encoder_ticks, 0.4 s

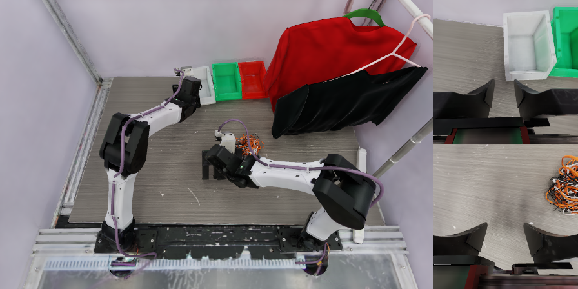R joints 57 93 51 -10 21 44, 239 -2 50, 60 28 -75, 18 -96 -21, 89. L joints -26 126 91 -3 -30 -19, 544 122 79, 83 15 -53, 16 -99 -3, 46. Camera -113 -7 854, 49 1 -87, -1 -100 -1
2692,3111,2628,1929,2284,2544,89,1752,3480,3086,2011,1701,1831,46

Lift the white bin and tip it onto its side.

2692,3111,2628,1929,2284,2544,89,1748,3484,3106,2001,1688,1819,46
